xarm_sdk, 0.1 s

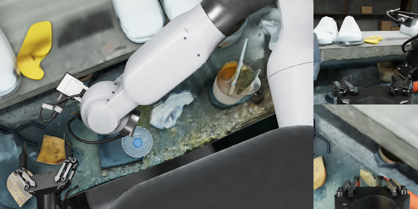R 366 87 52, 30 18 -93, 62 -78 5, 36. L 293 194 157, 95 -16 -27, -16 -99 3, 88. Camera 118 -4 1024, 18 -7 -98, -36 -93 0
right.set_servo_cartesian([365.7, 86.9, 52.4, 177.0, -20.6, 39.8])
right.set_gripper_position(345)
left.set_servo_cartesian([292.9, 194.2, 156.9, 174.6, -74.0, -4.2])
left.set_gripper_position(850)

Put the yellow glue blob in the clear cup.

right.set_servo_cartesian([351.6, 81.8, 59.4, 176.6, -21.0, 42.8])
right.set_gripper_position(99)
